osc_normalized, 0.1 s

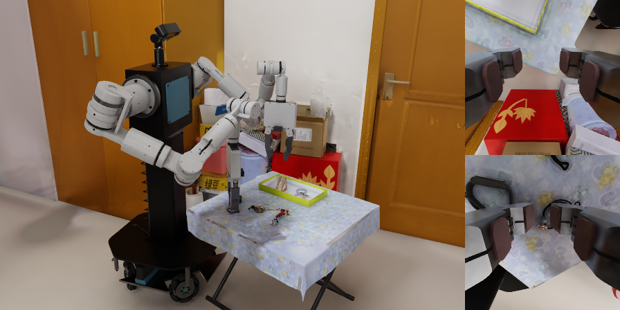R 368 -75 15, 0 0 -100, 44 -90 0, 36. L 457 340 111, 0 0 -100, -100 2 0, 71. Camera 946 -1676 873, -32 88 -34, 94 34 0

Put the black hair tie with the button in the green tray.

[0.000, 0.003, -0.006, 0.000, 0.000, 0.000, 0.35, 0.000, 0.000, 0.000, 0.000, 0.000, 0.000, -0.39]
